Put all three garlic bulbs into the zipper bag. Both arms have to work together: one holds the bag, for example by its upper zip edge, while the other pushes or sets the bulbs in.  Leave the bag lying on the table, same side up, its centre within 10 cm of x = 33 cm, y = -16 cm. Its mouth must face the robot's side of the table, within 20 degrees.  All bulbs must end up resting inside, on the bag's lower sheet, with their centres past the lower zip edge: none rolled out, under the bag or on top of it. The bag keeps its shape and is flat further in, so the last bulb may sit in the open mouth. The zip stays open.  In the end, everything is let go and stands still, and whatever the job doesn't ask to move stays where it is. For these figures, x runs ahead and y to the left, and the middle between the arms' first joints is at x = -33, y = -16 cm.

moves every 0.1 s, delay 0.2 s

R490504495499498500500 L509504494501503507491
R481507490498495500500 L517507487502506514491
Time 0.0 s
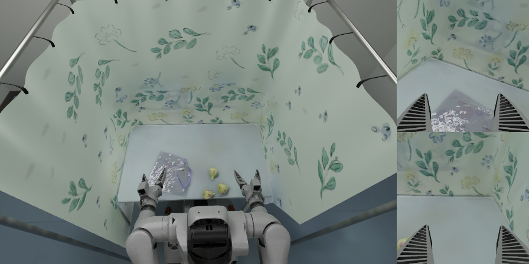C555 R574788380498536593600501501119e560743217 L442783374495535594593468517119e468742212

R476509487498494499500 L522511482502508516486e460467484
R474510486497494499500 L522512481502508516492e458472488
R474510485497494500495 L525512481503509517487
R475509486497494500495 L525511482503508517492
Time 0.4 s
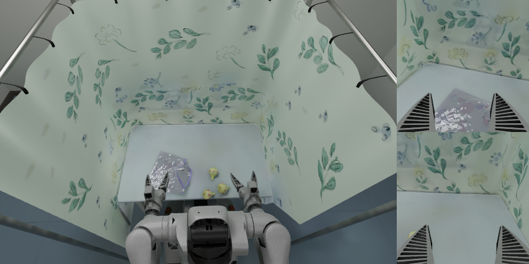C555 R567791376493538592600500507119e562738214 L448785370496532595598484509103e460734208

R475509486498494499495 L524511482502507516487
R474510486498494499500 L522510483502507516492
R475510486497494500500 L522510483503508516487
R475509486497494500500 L523510483503508516492
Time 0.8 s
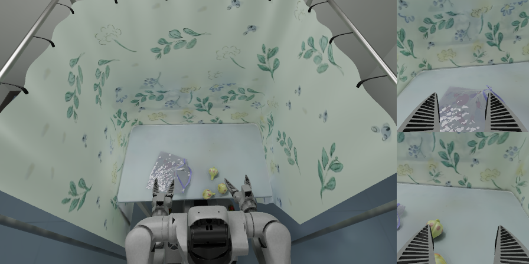C555 R559794371487541590599500514113e565733212 L457788365499529596600506500087e453728205

R474509486497494499500 L523510483503508516487
R474509486498494499500 L523509483503508516492
R475510486498494500495 L523510483503507516487
R475510486497494500495 L522510484502507516492
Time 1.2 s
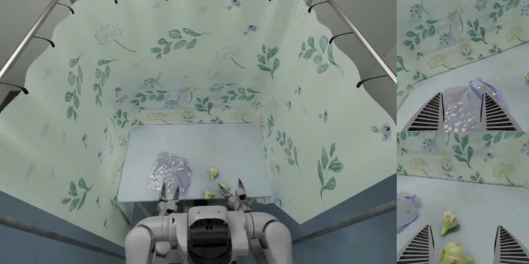C555 R548798365480545587597500523112e569728210 L467792358503526597594532488067e450726205

R475509486497494500500 L519512485502507516487e492501502
R475510485497494499500 L516514486503508516492e490504503
R475511485497494499500 L513518489503508516494
R476511485497494499500 L510517492503507516500
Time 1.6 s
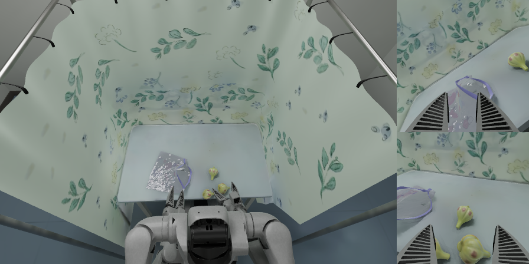C555 R538801360473547584595500531107e572726209 L476796352507524597582553481049e448725205

R485508490498497500500 L505510496502504509500
R487507491498497500495 L501511498501504508500
R485506491498496500495 L501513498502505511500
R485507491498496500500 L501513498502504511500
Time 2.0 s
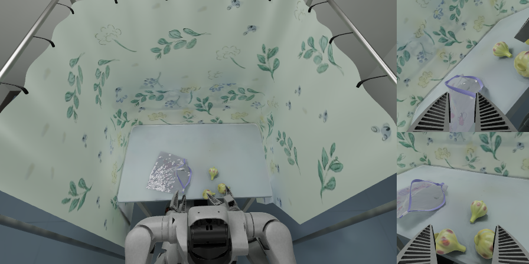C555 R531804355468550581593500536106e575725209 L480801349511524597570567475046e447728206

R490504495 L500508499501502506500
R492504496499498499500 L499507500501502505500
R492504496 L499508500501502506500
R492503496500498500500 L499508500501502505500
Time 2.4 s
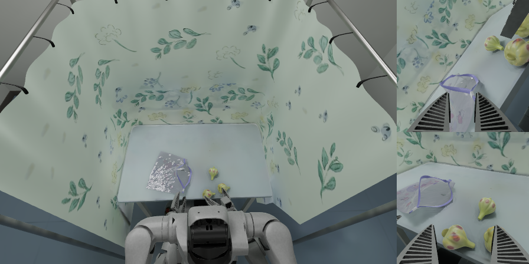C555 R526806352465551578592501540101e576724209 L481805348513524596560575473046e446730207

R493503497 L499506500501502504500
R494501498500498500500 L499505500501502504500
R494500498 L499505500501502504500
R494500498e496500500 L498506500501501504500
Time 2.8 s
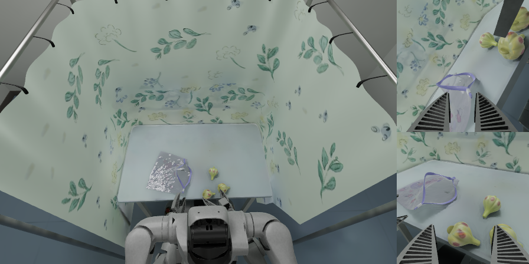C555 R524808350464552577591501542101e577725209 L481808348515524596555579472046e445732208

R494501498499499500500e495500500 L499505500501501504500
R496501498 L499503500
hold
hold
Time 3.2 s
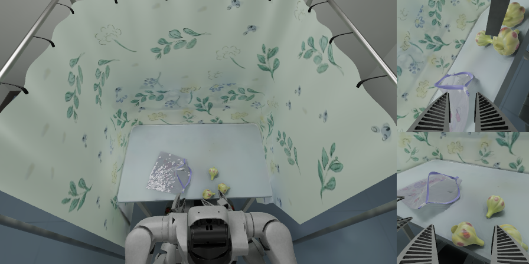C555 R522808349463553576590501543101e576725209 L481810348515524596550582472046e444733208

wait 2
R496512508 L501505509
R493525515 L502510518
R493531519500500500495 L503510522
R493530520501500500495 L503507521
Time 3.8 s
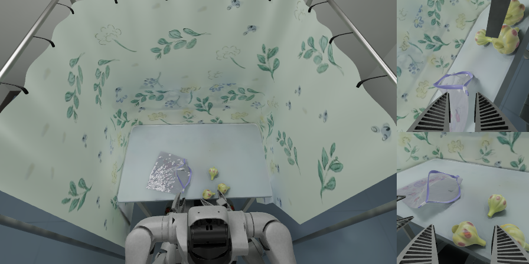C555 R521811350463553576590501544101e575728210 L481811350516524596550582472046e444735209

R493524518 L503505519
R493519516 L504504519
R496510510500500501460 L502502512500499499460
R499504504500500501460 L500500505500499499460
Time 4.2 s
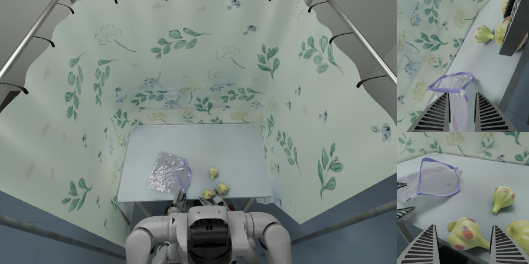C555 R518822357463553576590500544096e571741215 L482814358516524596549582472046e446742212

R500501501500500500460 L500501500500500500474
R501502500500500500481 L501501500500500500488
R502502500500500500483 L501501500500500500488
R502502500500500499483 L501501500499500500488
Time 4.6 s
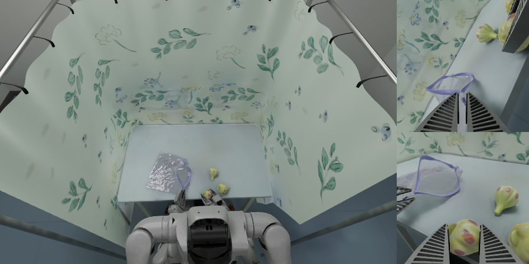C555 R517823358462552576590501544054e570744217 L482814360515523596549582472013e446745213

R502502500500500499483
R502484501 L500489499503500499490
R501466503 L500476499507500498490
R499466505500501501490 L501481499506500498490
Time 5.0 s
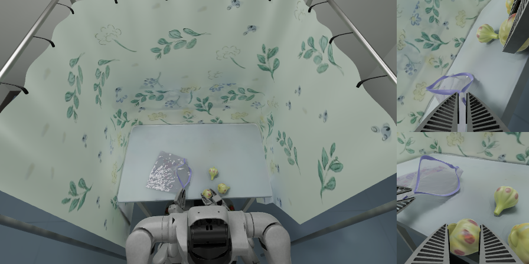C555 R517823359462552576590501544054e571744217 L483814360515523596549582472013e446745213

R500479506 L501493499502500499490
R500487505 L501498500501500500490
R500488506501501500490 L501497500501501500490
R499490506 L501497501
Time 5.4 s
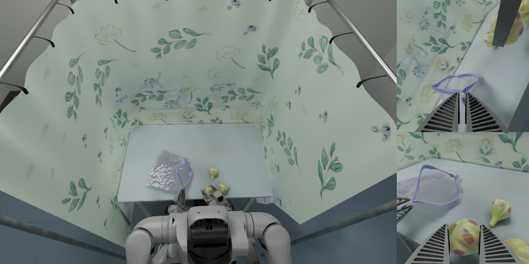C555 R517813361463553576590501543054e570743216 L482809359515517597551583478011e446744213

R500492505 L500497501
R501492505 L500497501
R500493504501501501490e492499500 L500498501
R499493504e491498500
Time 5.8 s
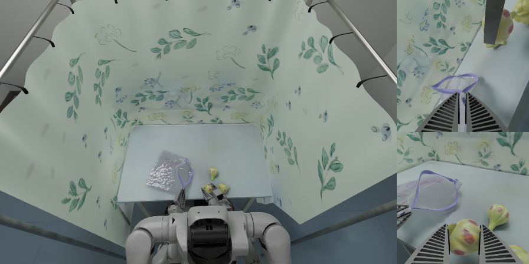C555 R517810362464552577591500542054e569743216 L483809359516517597550583477011e445744213

R498493503
R499494502
R499497501
R499498501
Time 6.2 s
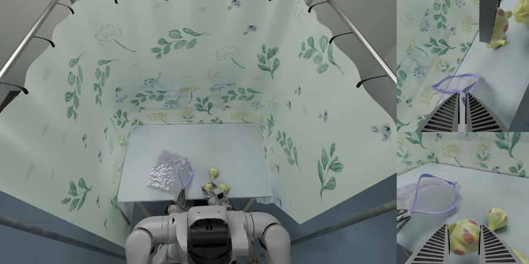C555 R517808364464552578591501542054e567743216 L483808359516517597550583478011e445744213

R499498501
R500498501
hold
L502500515500506500490
L505500529500512500490
L508497531501513500490
L510497532501513500490
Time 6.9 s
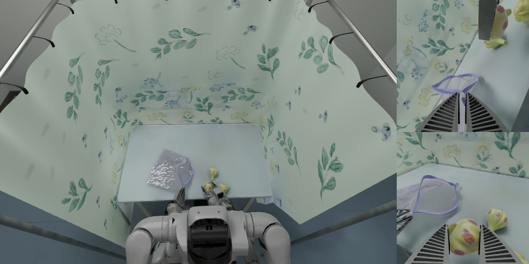C555 R517807364464551578591501542054e567744217 L482809361518517597550583476011e443745214

L509499534500515501490
L507499531501513501490
L508498532501513501490
L508501534500515501490
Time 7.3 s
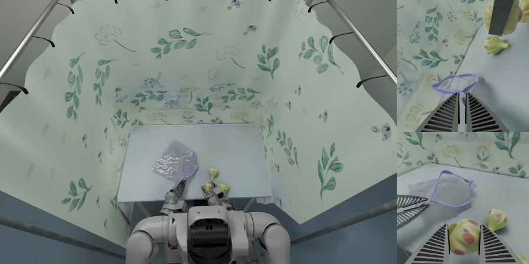C555 R517807364464551578591501542054e567744217 L484809374536517592545583467011e432754224

L506499532501513501490
L506500532501514501490
L507502535500515501490
L504501532501513502490
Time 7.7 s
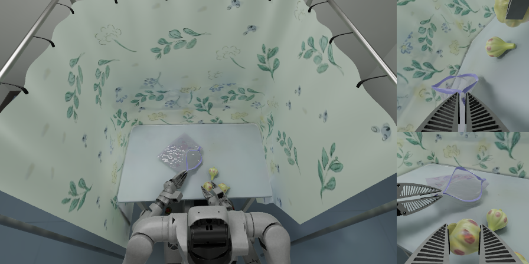C555 R517807364464551578591501542054e567744217 L486808388554517583538583459011e420763243

L504506527501510501490
L504512524500509501490
L501511516499506502514
L499508507499502504512
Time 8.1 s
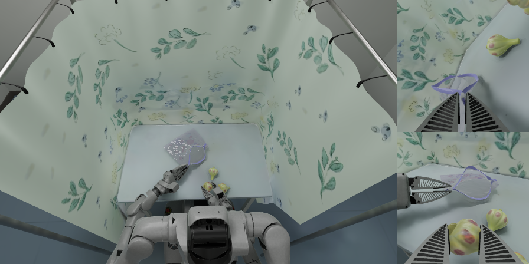C555 R517807364464551578591501542054e567744217 L488810399566517573531583453010e411766261

L501509500497501504531
L501510499497500503522
L499506496497493503514
L498503493498487503500
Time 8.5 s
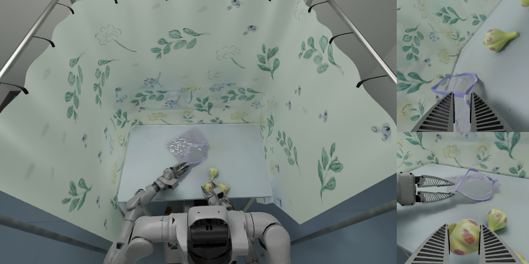C555 R517807364464551578591501542054e567744217 L488812402568520570526583451029e410767267

L497503488498484502500
L496502488498482502500
L496501489498482502500
L495501489498482501500
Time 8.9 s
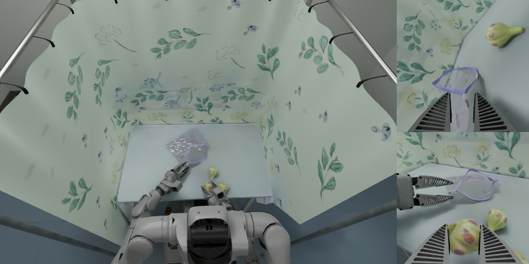C555 R517807364464551578591501542054e567744217 L488812400555524580530584454042e417768255

L494501491498484501500
L495501492498486501500
L495501494499488501500
L495501494499489501500
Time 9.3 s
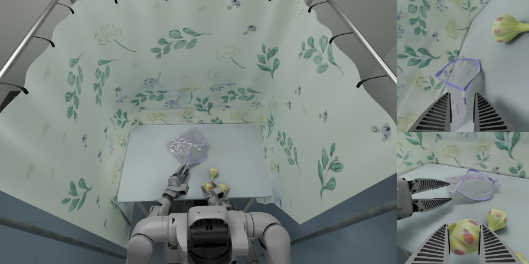C555 R517807364464551578591501542054e567744217 L487812397535526590538584460042e430769242

L495501493499489501500
L495501493498489501500
L495502495498492501500
L495501498499496501500
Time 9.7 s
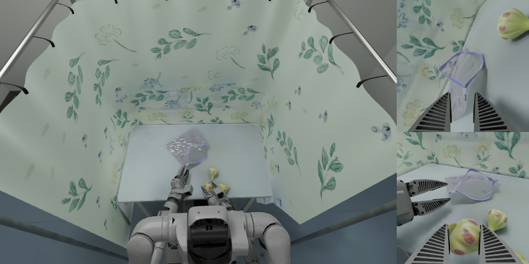C555 R517807364464551578591501542054e567744217 L486811395523527593541584465042e438769237

L497502499
L499502499
L499502499
L499502499
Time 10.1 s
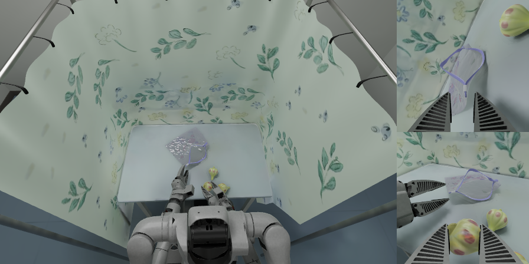C555 R517807364464551578591501542054e567744217 L485811394517528594543584467042e443769235

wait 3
L504505511
L507509522500502500500
L507508527
L506505527
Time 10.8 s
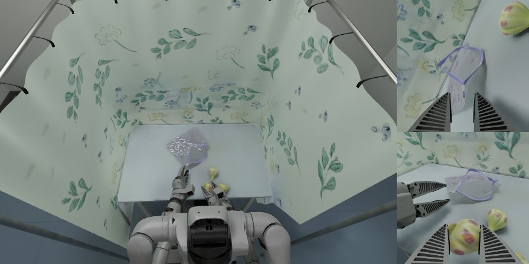C555 R517807364464551578591501542054e567744217 L486813396517529594542584466042e444770237

L505502517501500499460
L502499507501500499460
L501499501500500499477
L501499501500500499490
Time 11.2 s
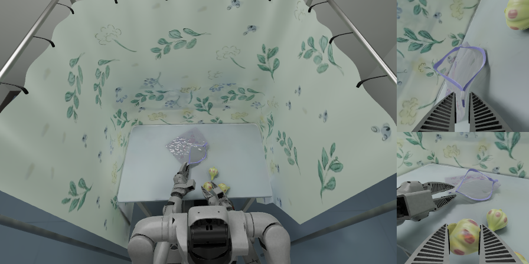C555 R517807364464551578591501542054e567744217 L487816404518529594542585466018e445775244

L501499501500500499490
L500499501500500500490
L502496507500507500490
L504494513500514500490
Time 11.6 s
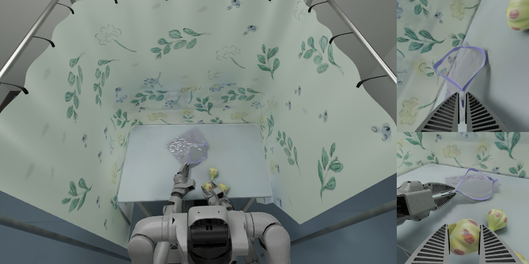C555 R517807364464551578591501542054e567744217 L487815404518528594542584467011e445775244

L505493515501517501490
L507495513501517501490
L506498513501517501490
L505499514501517501490
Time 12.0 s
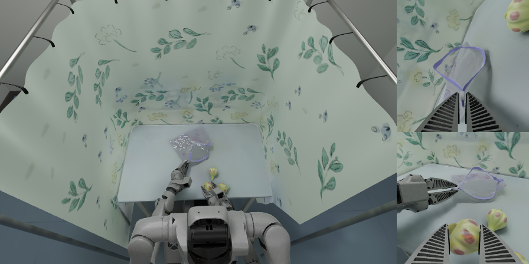C555 R517807364464551578591501542054e567744217 L488814408534529590537584459011e434775251

L504499513501517501490
L503499512501516501490
L501499508501511502490
L500500508501507502490
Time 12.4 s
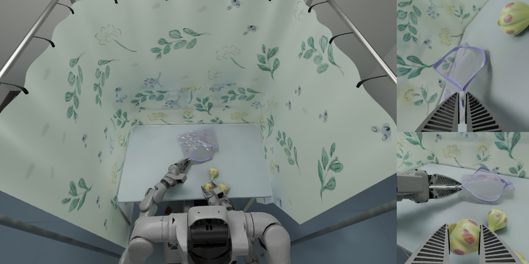C555 R517807364464551578591501542054e567744217 L490814413553528580527583452011e421774264

L501502506500506501490
L501502506500506500490
L502502506501505500490
L502502505501505501490
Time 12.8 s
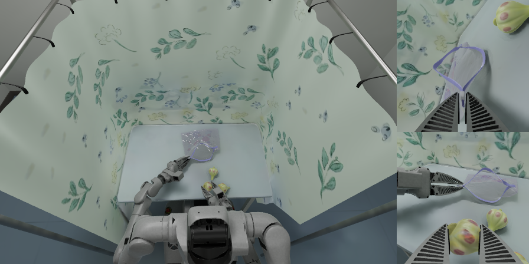C555 R517807364464551578591501542054e567744217 L490815415561529574521584450011e416773273

L502501505500506500490
L501500504500504500490
L499500503
hold
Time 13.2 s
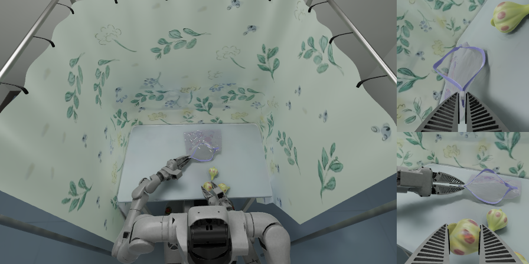C555 R517807364464551578591501542054e567744217 L491815417566528570518584449011e414772279

hold
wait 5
R499500515501501499490
R499501530502501499490
R500500538503501498490
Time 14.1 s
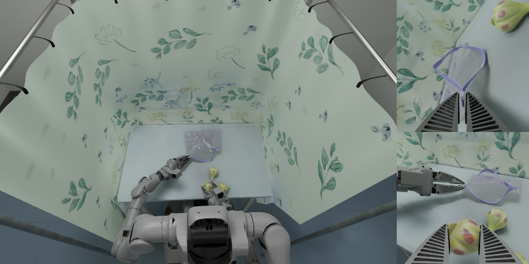C555 R517807365464551578591501541054e567745218 L491815418566528569517584449011e413772280

R501499540503502498490
R499499540503502499490
R500499539503502499490
R500499539504501498490
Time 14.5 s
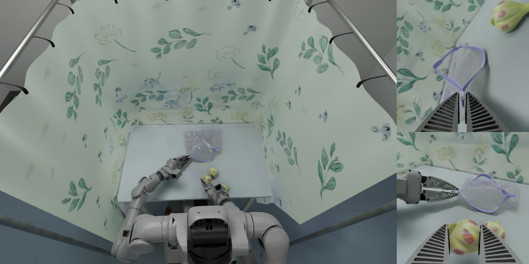C555 R516807378467550580592498540054e562758227 L491815418566528569517584449011e413772280

R499499539504501498490
R500500538503501498490
R502500539503502498490
R503501540503502498490
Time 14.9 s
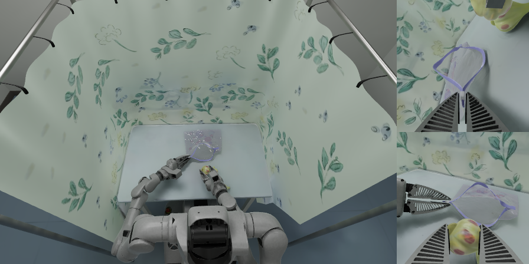C555 R515807392468547583592494538054e557768240 L491815418566528569517584449011e413772280

R503501539503502498490
R502506539503502498490
R502510538502502498490
R500510537502502499490
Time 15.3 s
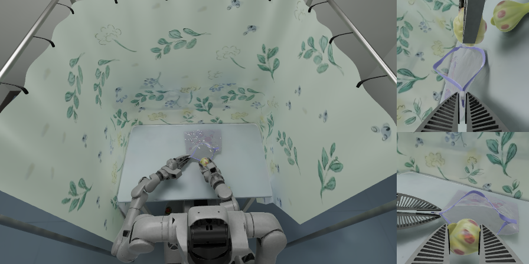C555 R514808405470544585593492537054e554775251 L491815418566528569517584449011e413772280

R499511537
R498513537502501499490
R499512533
R498511533
